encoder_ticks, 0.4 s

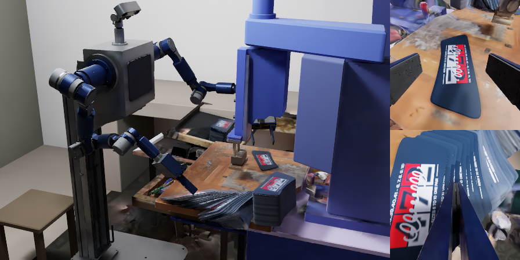R joints -114 114 108 -139 17 73 -80, 423 -263 58, 71 15 -69, 57 -70 44, 0. L joints -114 -66 107 -76 -80 65 67, 573 281 71, 35 -77 -52, -91 -41 -1, 85. Camera 949 -1676 846, -32 88 -34, 94 34 0
755,3344,3280,470,2243,2877,1139,0,751,1300,3260,1179,1136,2786,2815,85

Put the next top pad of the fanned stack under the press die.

755,3342,3281,483,2246,2866,1137,0,748,1297,3266,1183,1140,2786,2811,86
